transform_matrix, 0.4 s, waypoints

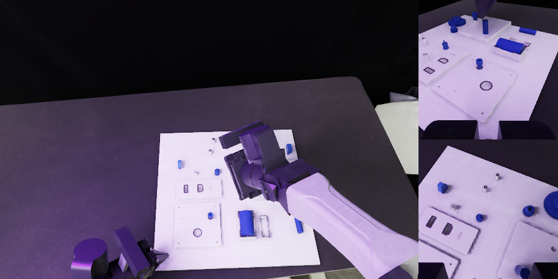R 366 -111 96, 58 22 -79, 35 -94 0, 27. L 248 89 16, 46 -81 -38, -87 -49 -2, 0. Camera 14 7 814, 57 -6 -82, -11 -99 0
right matrix: 0.737 0.351 0.578 0.366 0.274 -0.937 0.219 -0.111 0.618 -0.003 -0.786 0.096; gripper: 0.027
left matrix: 0.167 -0.873 0.458 0.248 -0.338 -0.487 -0.805 0.089 0.926 -0.020 -0.376 0.016; gripper: 0.000

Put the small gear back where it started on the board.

right matrix: 0.674 0.544 0.500 0.316 0.432 -0.839 0.330 -0.044 0.600 -0.006 -0.800 0.074; gripper: 0.028
left matrix: 0.204 -0.869 0.450 0.243 -0.352 -0.495 -0.795 0.092 0.914 0.004 -0.407 0.009
